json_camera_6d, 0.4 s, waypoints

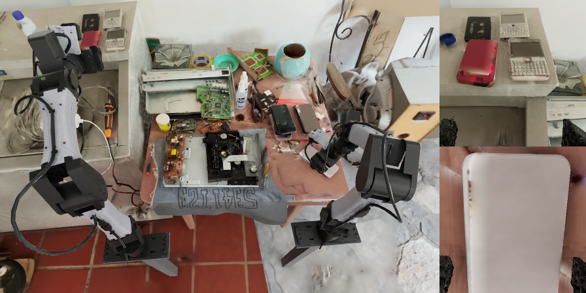R 378 50 986, -16 37 92, 74 -57 36, 85. L -400 -281 787, -5 -60 80, 100 -7 1, 75. Camera 895, -2 -53 -85
{"right": {"position": [0.378, 0.050, 0.986], "rotation": [-0.654, -0.735, 0.177, 0.738, -0.570, 0.360], "gripper": 0.085}, "left": {"position": [-0.400, -0.281, 0.787], "rotation": [-0.055, -0.795, -0.604, 0.997, -0.073, 0.006], "gripper": 0.075}}

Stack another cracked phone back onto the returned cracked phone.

{"right": {"position": [0.375, -0.043, 0.943], "rotation": [-0.509, -0.831, 0.225, 0.853, -0.452, 0.260], "gripper": 0.085}, "left": {"position": [-0.401, -0.282, 0.789], "rotation": [-0.056, -0.795, -0.604, 0.997, -0.073, 0.004], "gripper": 0.076}}
